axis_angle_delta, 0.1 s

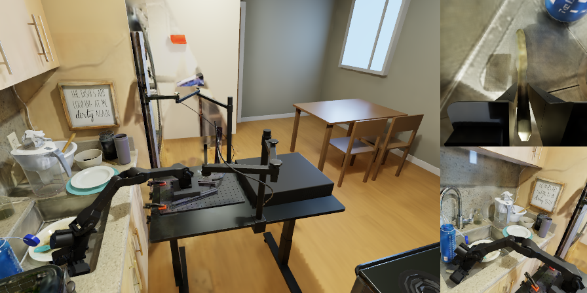R 509 339 49, 40 23 -88, 48 -88 -1, 11. Camera 62 1079 936, -21 -87 -45, -97 23 0

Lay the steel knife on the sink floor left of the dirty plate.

position: 0.0 0.3 -1.6; rotation: -0.28 0.06 0.96 2.0; gripper: 0.0
